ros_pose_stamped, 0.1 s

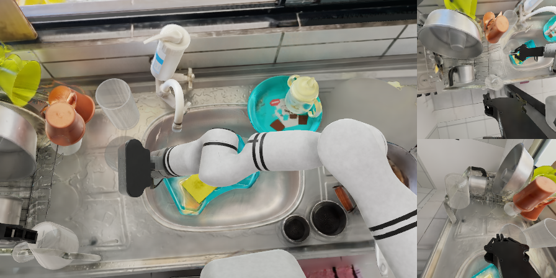R 338 232 110, 16 62 -76, 98 -1 20, 6. L 190 385 284, -4 -4 -100, -12 -99 4, 62. Camera 107 58 928, 34 -3 -94, -8 -100 0
right_pose: {position: {x: 0.3377, y: 0.2315, z: 0.1096}, orientation: {x: -0.643, y: -0.685, z: -0.300, w: 0.167}}
right_gripper: {position: 0.0062}
left_pose: {position: {x: 0.1901, y: 0.3845, z: 0.2842}, orientation: {x: 0.998, y: -0.060, z: -0.019, w: 0.020}}
left_gripper: {position: 0.0620}

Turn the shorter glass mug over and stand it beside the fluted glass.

right_pose: {position: {x: 0.3380, y: 0.2444, z: 0.0955}, orientation: {x: -0.644, y: -0.686, z: -0.295, w: 0.166}}
right_gripper: {position: 0.0000}
left_pose: {position: {x: 0.1878, y: 0.3808, z: 0.2728}, orientation: {x: 0.997, y: -0.061, z: -0.040, w: -0.014}}
